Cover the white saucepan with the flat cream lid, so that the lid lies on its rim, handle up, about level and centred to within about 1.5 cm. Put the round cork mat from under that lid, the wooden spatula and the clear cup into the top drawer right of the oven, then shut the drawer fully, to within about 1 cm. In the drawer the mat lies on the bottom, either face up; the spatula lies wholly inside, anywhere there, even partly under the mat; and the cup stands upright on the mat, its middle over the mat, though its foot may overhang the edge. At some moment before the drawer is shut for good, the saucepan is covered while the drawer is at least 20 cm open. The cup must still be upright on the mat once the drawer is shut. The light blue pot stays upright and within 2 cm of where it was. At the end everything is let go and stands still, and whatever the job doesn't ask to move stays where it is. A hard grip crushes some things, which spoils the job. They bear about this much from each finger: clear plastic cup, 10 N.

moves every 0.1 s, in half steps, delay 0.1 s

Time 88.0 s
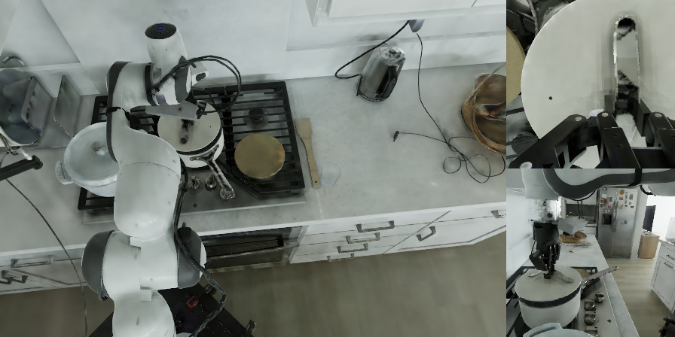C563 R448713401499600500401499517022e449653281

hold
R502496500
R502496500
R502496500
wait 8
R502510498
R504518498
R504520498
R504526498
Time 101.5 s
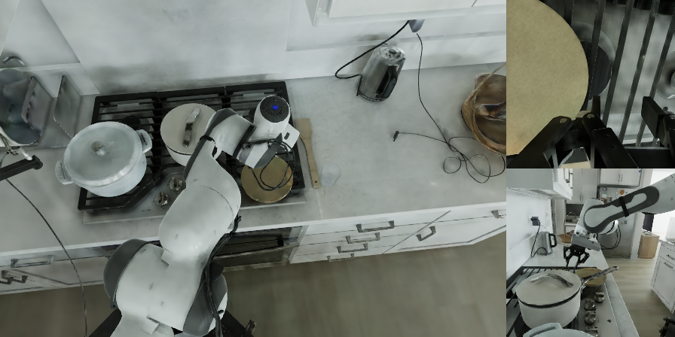C563 R509734393494594533477466591043e461648267

R548496446510504498500
R550502446510504498500
R560504440512506498500
R552502450510504498500
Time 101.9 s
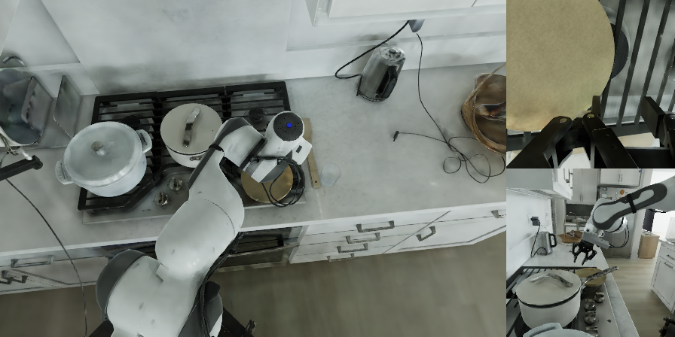C563 R516733385494592538479462590043e460645261

R554500446510504496500
R556498444510504496500
R564498438512506496500
R552496448510506498500
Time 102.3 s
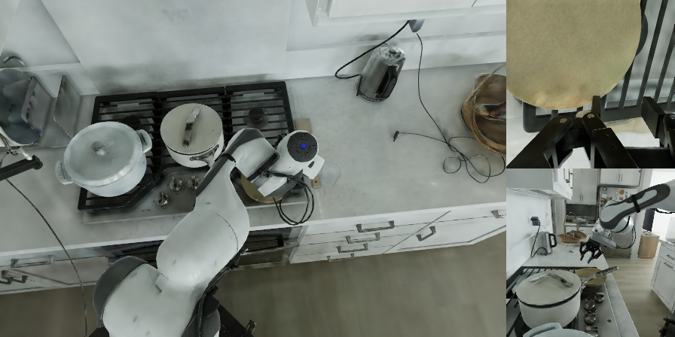C563 R525733377495590543480457588043e460643257

R556496446510504498500
R558496446510504498500
R566496441512504496500
R554496452510504496500
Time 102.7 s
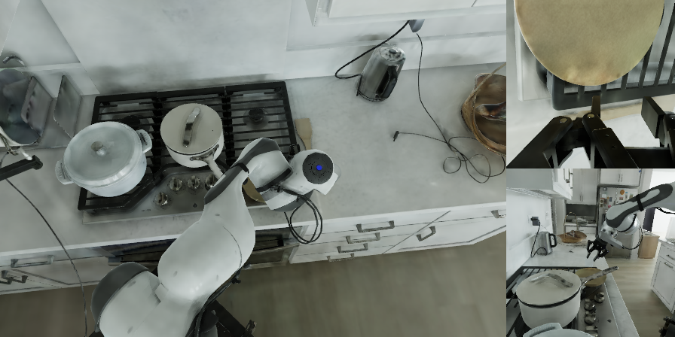C563 R533733369496588547482453586043e459642253

R556496450510504496500
R558496448510504496500
R566496441512506498500
R554496452508504498500
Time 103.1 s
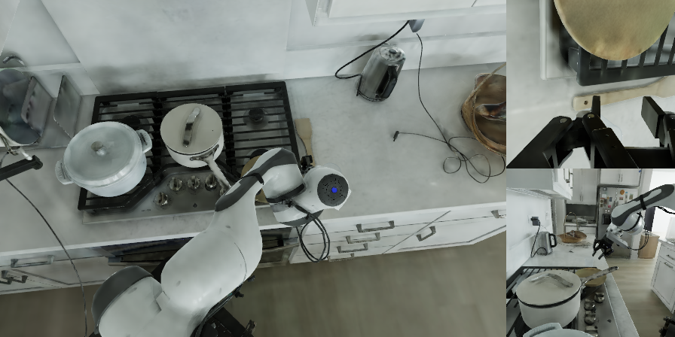C563 R542733361498586552483449584043e460642251

R558496450508504498500
R558496450510504498500
R564496442512504498500
R552496452508504498500
